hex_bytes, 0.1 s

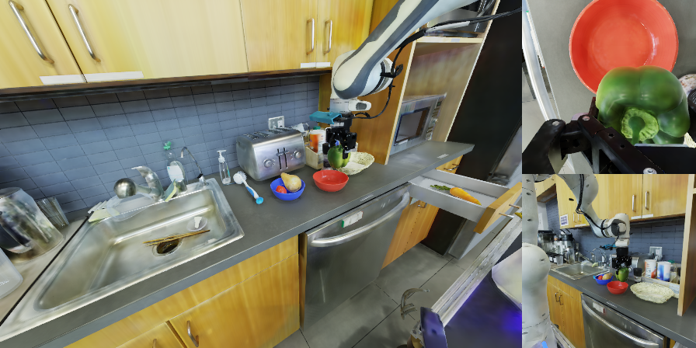R 292 255 643, 0 100 -1, -26 1 97, 74. Camera 538, -5 43 90, 99 11 0

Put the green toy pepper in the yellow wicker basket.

6E87DC7A38058007839D8
